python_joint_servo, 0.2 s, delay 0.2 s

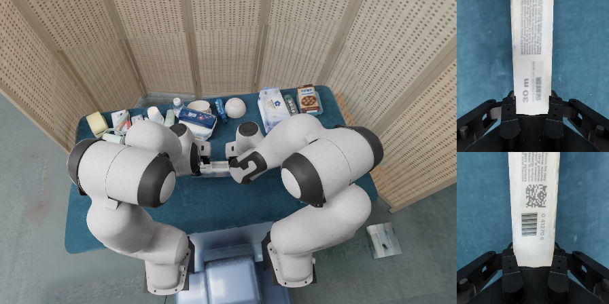R joints 10 1 14 -160 -8 160 -101, 340 -98 74, 0 -5 -100, 100 -3 0, 42. L joints -16 1 -5 -162 -26 163 51, 347 119 72, -1 -13 -99, -100 3 1, 40. Camera -142 14 1173, 46 -3 -89, -5 -100 0
right.servo_j([0.171, 0.020, 0.247, -2.793, -0.147, 2.789, -1.769])
right.gripper.move(0.042)
left.servo_j([-0.283, 0.015, -0.089, -2.821, -0.462, 2.849, 0.882])
left.gripper.move(0.040)

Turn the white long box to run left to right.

right.servo_j([0.173, 0.110, 0.228, -2.756, -0.244, 2.833, -1.798])
right.gripper.move(0.003)
left.servo_j([-0.300, 0.047, -0.113, -2.861, -0.605, 2.931, 0.893])
left.gripper.move(0.000)
